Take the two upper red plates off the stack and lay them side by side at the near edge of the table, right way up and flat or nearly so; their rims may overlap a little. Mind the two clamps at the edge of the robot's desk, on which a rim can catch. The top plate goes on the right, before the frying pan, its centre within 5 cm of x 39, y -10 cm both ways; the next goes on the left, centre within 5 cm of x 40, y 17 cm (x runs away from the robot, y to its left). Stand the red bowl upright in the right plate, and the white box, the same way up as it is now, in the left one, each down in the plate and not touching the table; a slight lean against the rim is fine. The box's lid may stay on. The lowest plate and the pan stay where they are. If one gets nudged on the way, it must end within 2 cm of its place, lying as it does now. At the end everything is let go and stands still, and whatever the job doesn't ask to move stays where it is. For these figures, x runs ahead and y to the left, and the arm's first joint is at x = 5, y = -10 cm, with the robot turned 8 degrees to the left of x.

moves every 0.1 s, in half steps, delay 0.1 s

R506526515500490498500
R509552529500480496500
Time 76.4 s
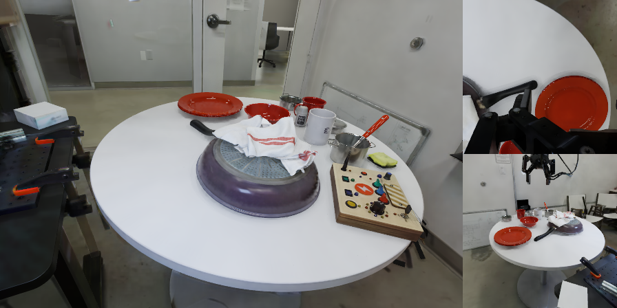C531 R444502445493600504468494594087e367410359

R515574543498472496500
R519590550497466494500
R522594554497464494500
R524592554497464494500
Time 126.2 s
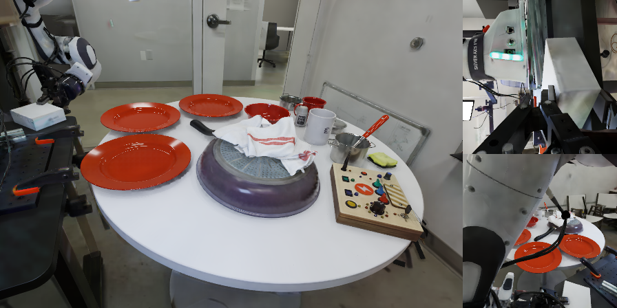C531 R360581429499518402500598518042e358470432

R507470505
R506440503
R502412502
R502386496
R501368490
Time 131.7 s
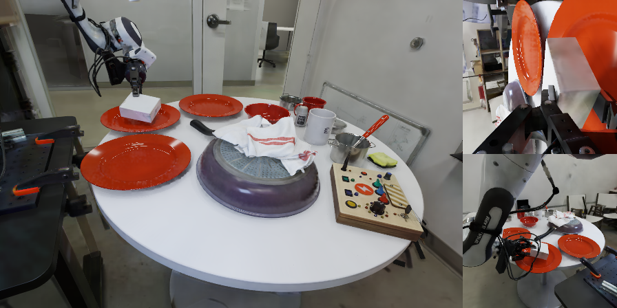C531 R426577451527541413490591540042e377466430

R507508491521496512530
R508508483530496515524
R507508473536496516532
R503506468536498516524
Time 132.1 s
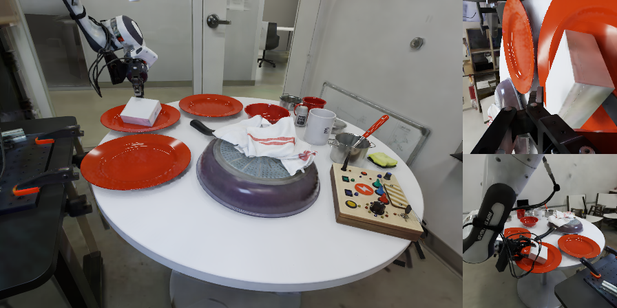C531 R428579451526548416488588546068e378462429

R496504466530498515515
R489508473528498513507
R484516484528496513500
R483520490525496511500
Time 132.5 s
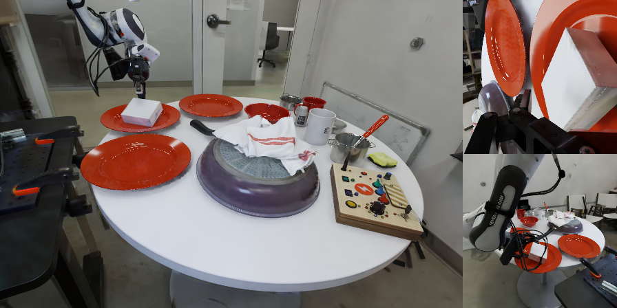C531 R430579449524559423484581557088e380453424

R481522492523496512500
R481522496521498512500
R483516496517498510500
R483512496515500508500
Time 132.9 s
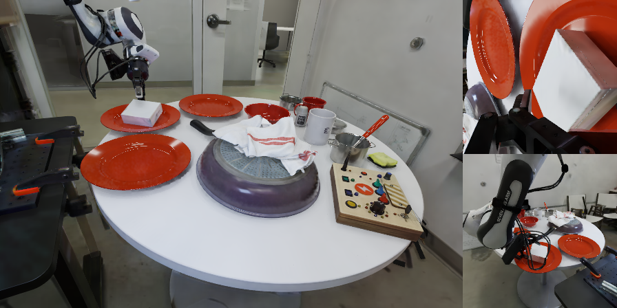C531 R430582448524565427482576562088e381450422

R482508498513500507500
R482506498511500507500
R482504498511500507500
R482506500509500507500
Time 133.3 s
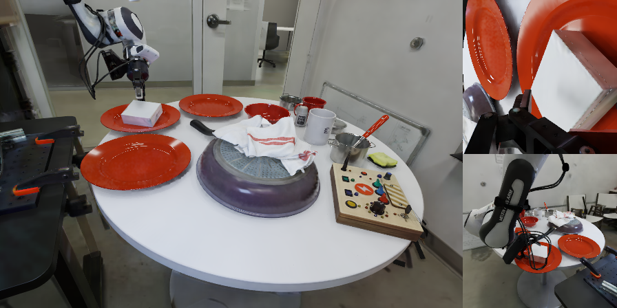C531 R430582448523566429481575564088e381449421

R484502498509500505500
R490500497504500504500
R494500499
R496502498
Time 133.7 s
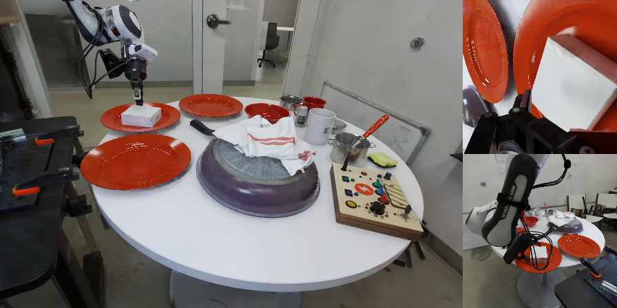C531 R428582448522569431479572566088e382447420

R498506500
R500506500
R500506502
R502506502
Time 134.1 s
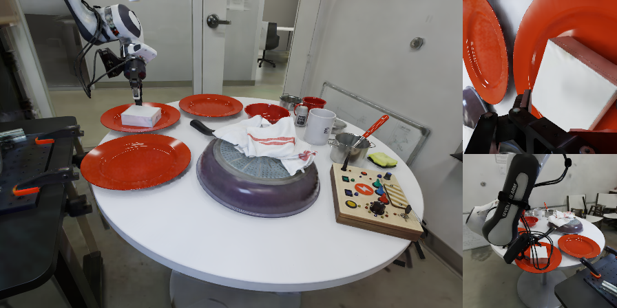C531 R427582447522570431479572566088e382446420

R502506502
R502506502
R502506502
R502506502
R502504502
R502504504
R502502504
R502500504
R500498504
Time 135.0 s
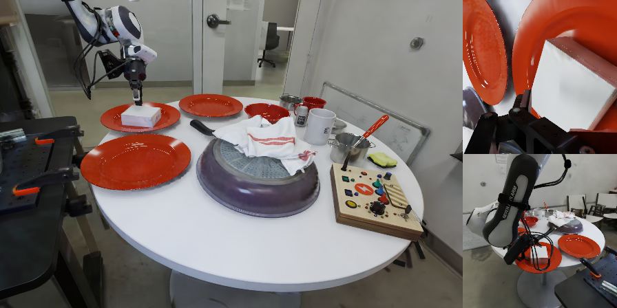C531 R428583447522569431479572566088e382447420

R500496504
R500496502
hold
R500496498
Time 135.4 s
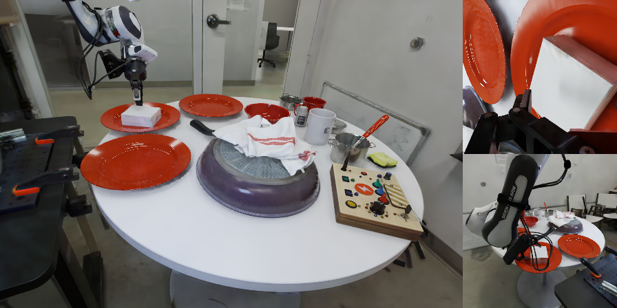C531 R428583448522569431479572566088e382447420

R500498496
R500498496
R495496511
R492494523
R489484531
R486478536
R485448532
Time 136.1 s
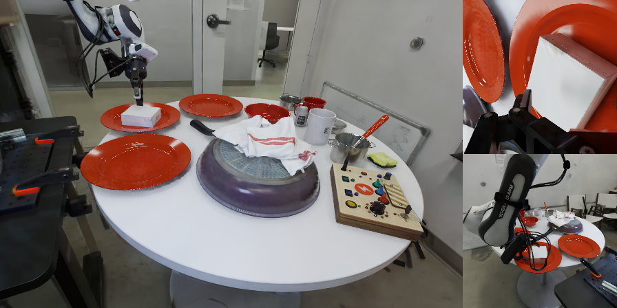C531 R427582451521570432480572567088e382447420

R487420526
R506398521500492504500
R524384518503486506500
R553406510505474510495
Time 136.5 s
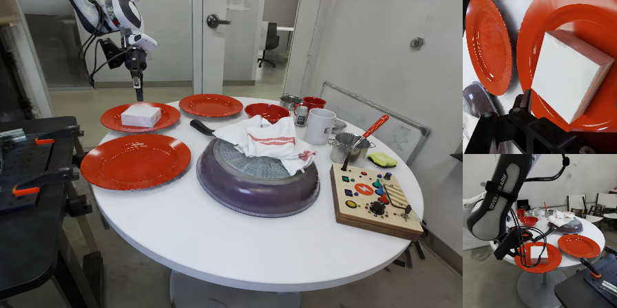C531 R427574455522570432480572567088e381445419

R581434502507466509495
R591462490507462509500
R599482486507460511500
R599490488509456511500
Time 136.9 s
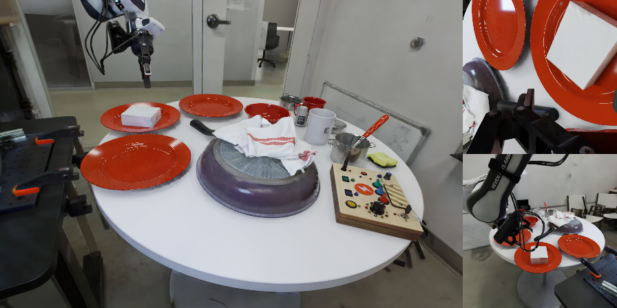C531 R437564458526573437469568566082e383439414

R593490490509456511500
R594488492509456511492
R594486494509454511492
R588486497509456509494
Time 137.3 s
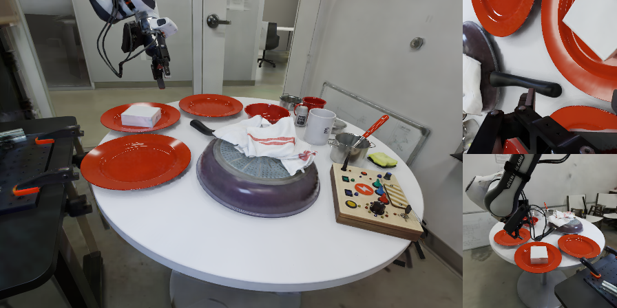C531 R452564458533577445455564562077e387437411

R588488497511454511500
R588490499511452511500
R582492497509456509500
R584494497509458509491
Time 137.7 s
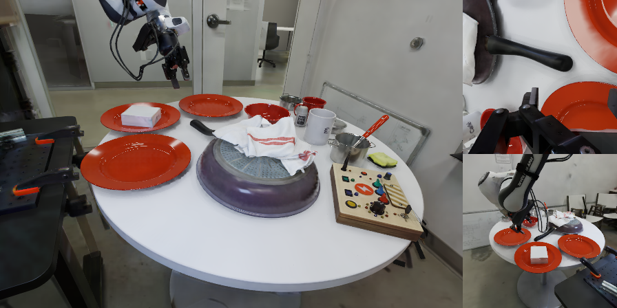C531 R466564458538581455441558556074e392436408

R584496499507458509491
R589498501507458509494
R564498501505466506500
R567502503504468504495
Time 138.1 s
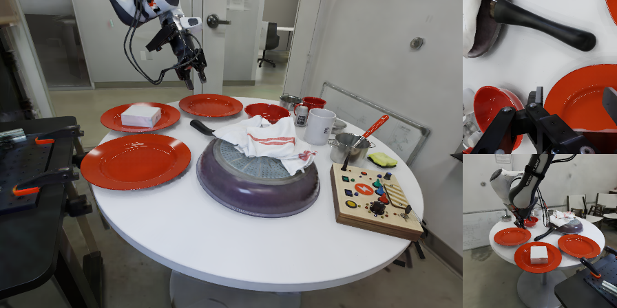C531 R479564458540585465431553549065e397435405

R573508510504466504495
R586512515507464505500
R576514514504468504500
R580518514504468504495
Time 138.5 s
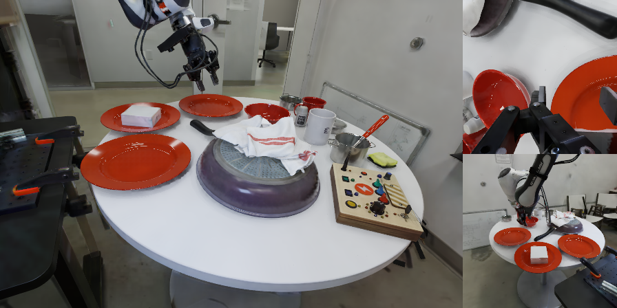C531 R489564457541587472424549543060e402436403

R582522519505466506495
R585524523507464505500
R573522522505470506500
R567522521505472506495
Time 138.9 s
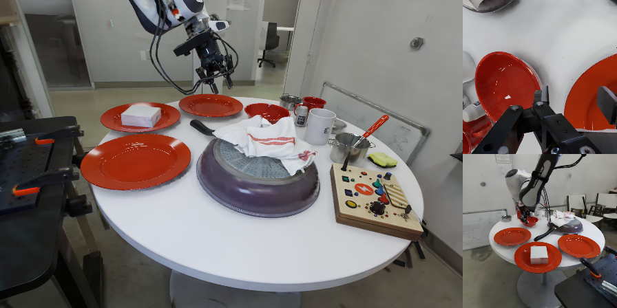C531 R501566457542588479419547535055e408440402

R555520524505474506495
R547518527507476505500
R539516526506478503500
R533514523504480504500
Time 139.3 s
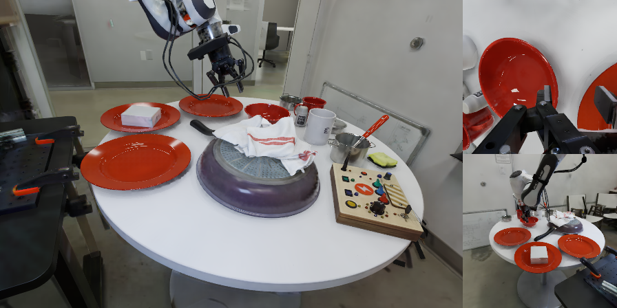C531 R510568457542589483415545528050e414444400

R526512521504482504500
R522512522504484504500
R520510522504484504500
R518510520504484504500
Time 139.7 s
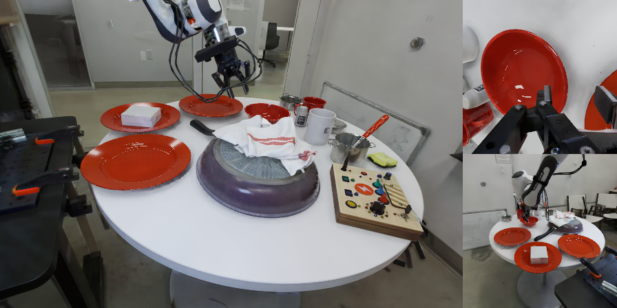C531 R514569458541590486413543525050e417446400

R518510520504484502500
R514510519504486502500
R508508519504488502500
R504508518504490502500
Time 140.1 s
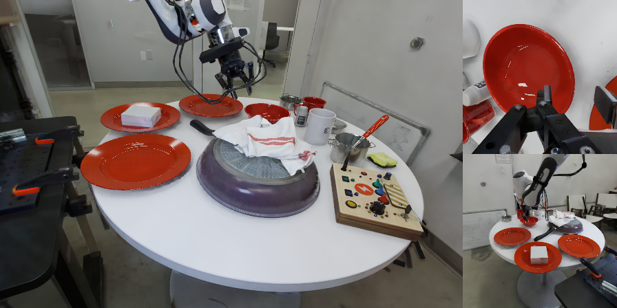C531 R517570458541590488413543523050e418447399

R500506518502490502500
R500504518502490502500
R498504516502490502500
R499504514502492500500
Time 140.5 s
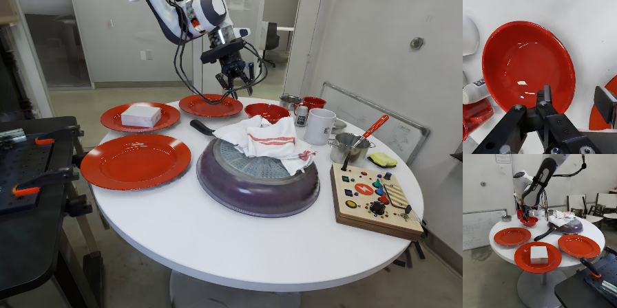C531 R517570459541591489412542522050e419448399

R501504508
R500502504
hold
hold
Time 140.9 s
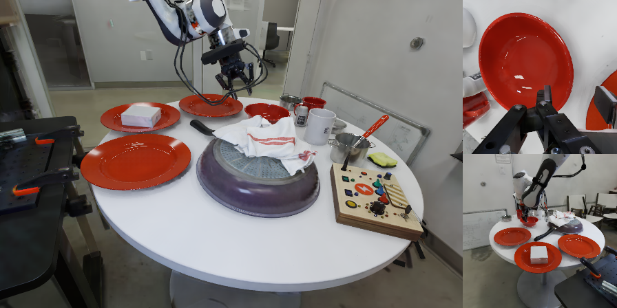C531 R517571460541591491411542519050e419449399

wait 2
R508524495500500500493
R514550495500500500493
R521566494500500500492
R528574495
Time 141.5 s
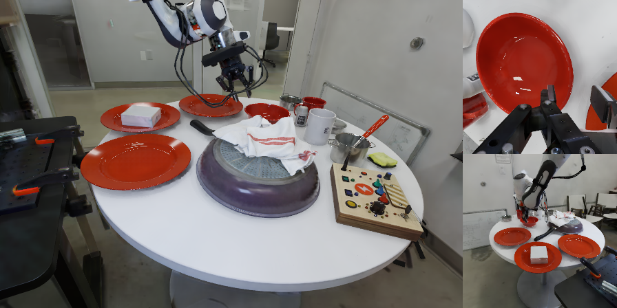C531 R517573460541591491411542519042e420450399

R528560497
R526544499
R520522502
R514506503
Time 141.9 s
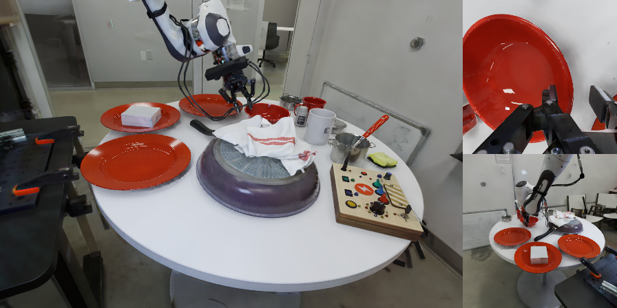C531 R520583459540591491411541520040e424457401

R510498501500500496460
R506496499498500498460
R504496498498500498463
R504498498498500498472
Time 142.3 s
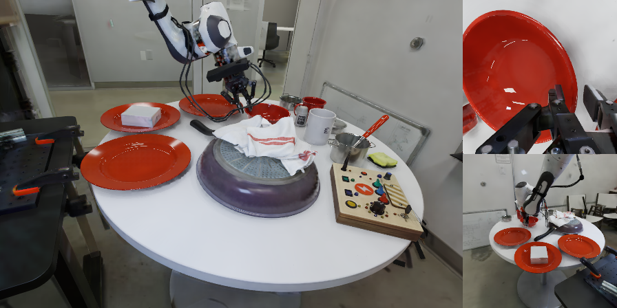C531 R521583460540591492411541520023e424458401

R504500496498500498481
R502500496498500498490
hold
hold
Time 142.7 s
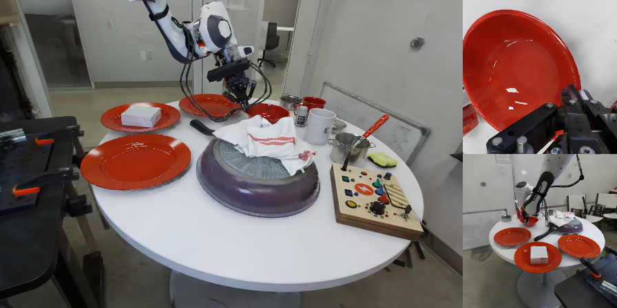C531 R521583459540591492411541520004e424458401

hold
hold
hold
hold
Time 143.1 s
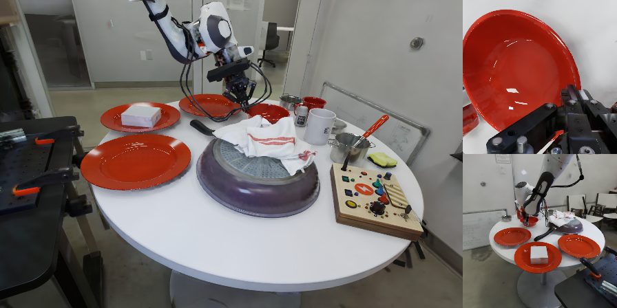C531 R522583459541591491411542520004e424458401

hold
R498484500
R498470500
R494440501
R492410501
R484374500
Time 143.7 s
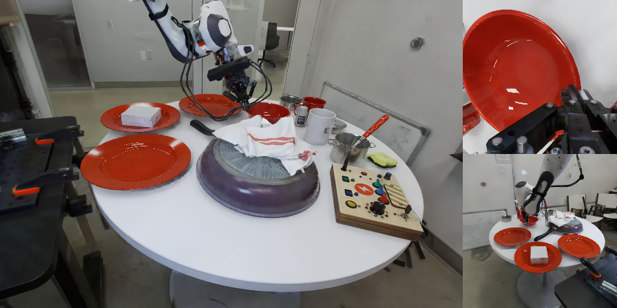C531 R522581460542590491412543519004e423457401

R472350497
R465380492
R461420488499500506496
R462462484499500508496
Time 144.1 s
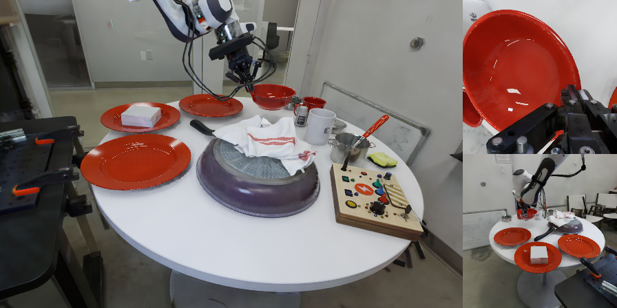C531 R523564462544589492413545520003e420449399

R466488483499500508496
R472496487499500508496
R477492490499500508496
R481486494501500506496
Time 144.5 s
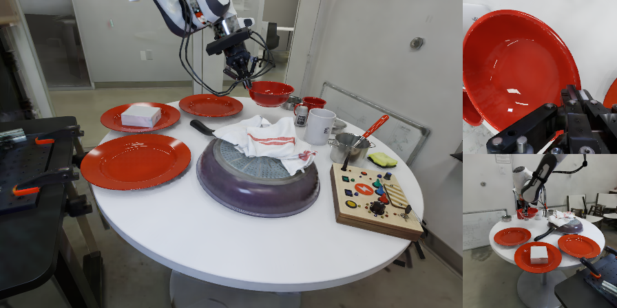C531 R521563460543590491412544519003e419446397

R487484495
R493488495
R498496496
hold
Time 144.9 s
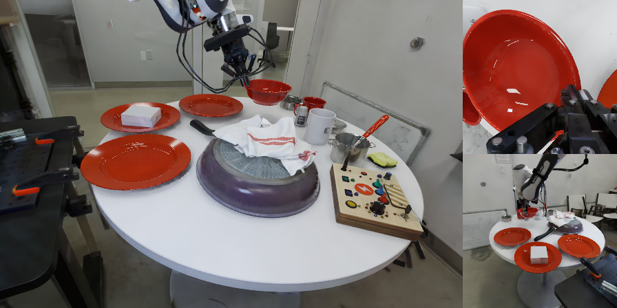C531 R519561460541591491411542519003e418444396

R502506500
R502506502
R502504504
R505504506
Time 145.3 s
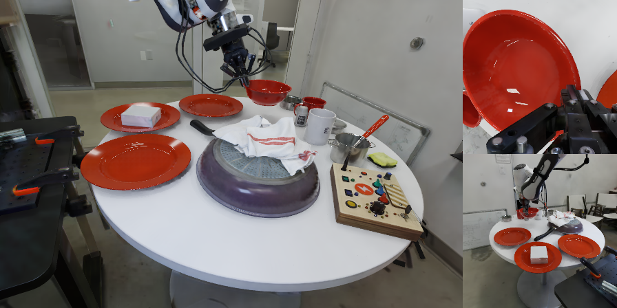C531 R518561459541591491411542519003e418443395

R505502506
R504502504
R504502504
R504502504
R482502486500506500496
R458502466500512500496
R436502446500518500496
R440496450500516498496
R434486445500516496496
R429480439501518494496
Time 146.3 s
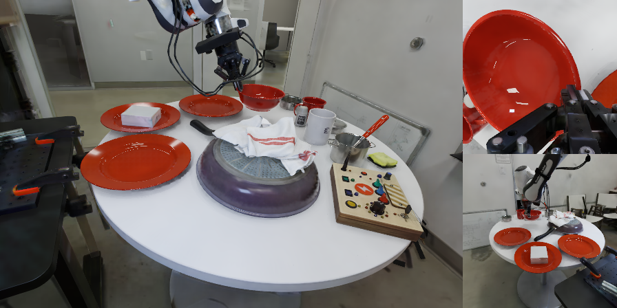C531 R512564454538592488412539525003e416441395

R420480430501520492496
R436480442501514492496
R431480441501514494496
R429482437503516494496
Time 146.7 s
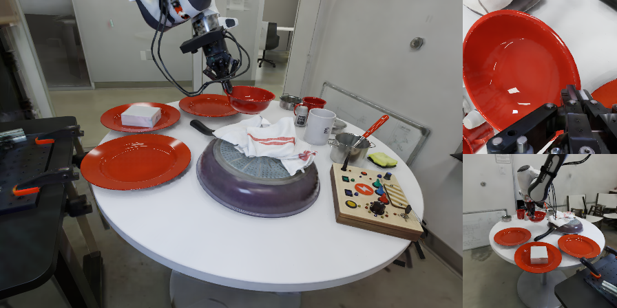C531 R503563447537592484414540532003e411435393

R422482432503518494496
R438482444503514494496
R434482443503514494496
R431482441503516494496
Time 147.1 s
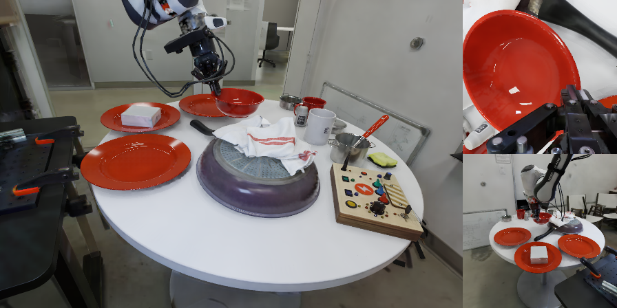C531 R494563439535592481417540538003e406429390

R423482434503518494496
R438482448503514494496
R436482446503514494496
R432482443503516494496
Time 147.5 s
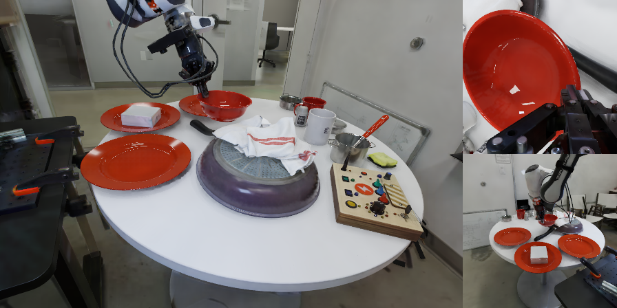C531 R485563432534591477420540545003e401425386

R425482436503518494496
R438482448503514494496
R436480444503514494496
R433480441503516494496
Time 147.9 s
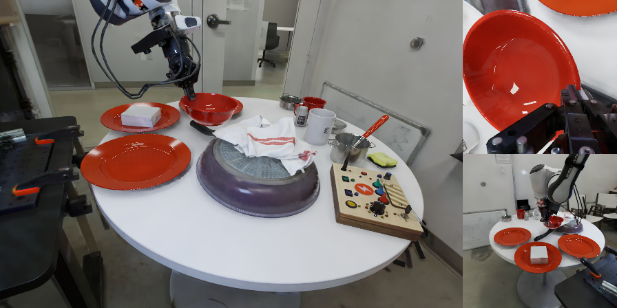C531 R476563425532591475424540551003e397421382

R425482434501518494496
R440482446501514494496
R438480444501516494496
R435478440501518492496
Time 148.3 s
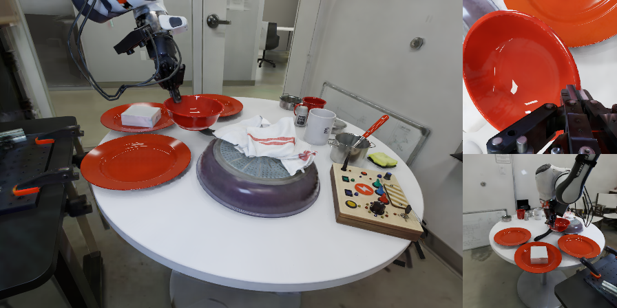C531 R466564418530592473428540556003e393418378

R426478431501520492496
R442478444499514492496
R438478442501516494496
R435480438501518494496
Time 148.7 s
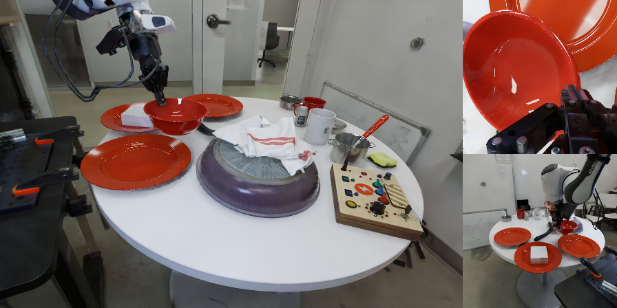C531 R457563410528592471432540562003e389415373

R428482431501520494496
R444482446499516492496
R444494446501516492496
R444506446501516492496
